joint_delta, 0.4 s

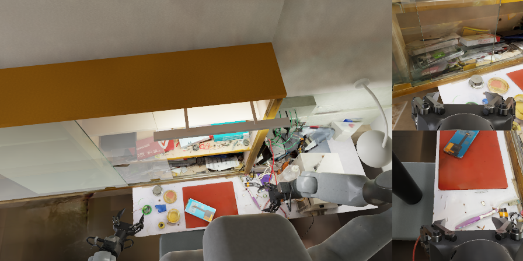R joints 49 30 -137 105 40 5 -21, 320 -246 81, 2 44 -90, 100 5 5, 89. L joints 113 -62 -50 -115 -20 12 20, 300 321 116, 78 -25 -57, -30 -95 0, 89. Camera 33 42 1423, 44 -1 -90, -6 -100 -2

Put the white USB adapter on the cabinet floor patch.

R511682448433493541486500
